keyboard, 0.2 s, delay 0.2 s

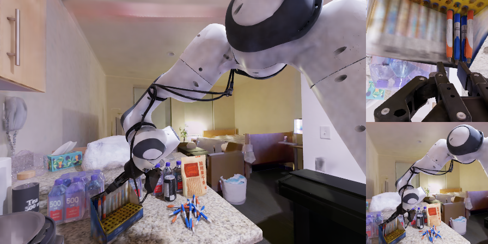R -292 254 550, -76 64 13, -9 9 -99, 24. Camera 417, 0 -1 100, 100 2 0

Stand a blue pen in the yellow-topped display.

> d20 f2 s1 i2 q2 l5 x1
